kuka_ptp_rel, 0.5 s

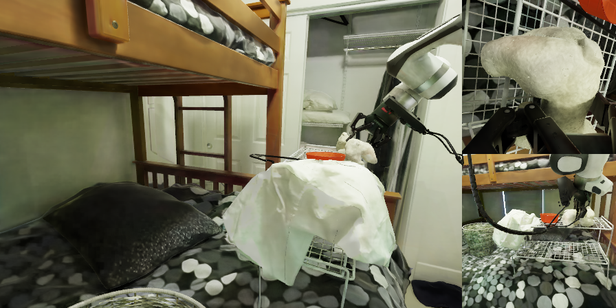R joints -3 15 -21 -95 47 113 -6, 683 -119 430, 37 50 -79, 46 64 62, 54. Camera 47 611 578, 91 -37 -21, -37 -93 1

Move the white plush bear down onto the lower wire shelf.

PTP_REL {A1 0.28, A2 -0.14, A3 -0.48, A4 0.01, A5 0.07, A6 -0.24, A7 -0.03}
GRIP(14.0)
